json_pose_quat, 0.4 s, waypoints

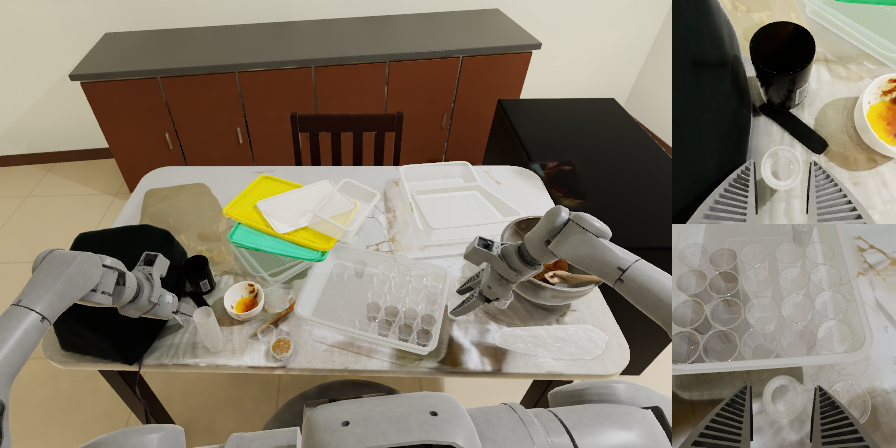R 492 -299 54, 22 38 -90, 87 -49 1, 61. L 546 395 48, 42 -11 -90, -26 -97 0, 54. Camera -112 41 914, 73 -5 -68, -9 -100 -3
{"right": {"position": [0.492, -0.299, 0.054], "rotation": [0.110, -0.842, -0.491, -0.195], "gripper": 0.061}, "left": {"position": [0.546, 0.395, 0.048], "rotation": [0.028, 0.966, -0.127, 0.222], "gripper": 0.054}}

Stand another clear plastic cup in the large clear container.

{"right": {"position": [0.494, -0.295, 0.037], "rotation": [0.111, -0.843, -0.490, -0.195], "gripper": 0.060}, "left": {"position": [0.552, 0.394, 0.035], "rotation": [0.028, 0.966, -0.126, 0.225], "gripper": 0.053}}
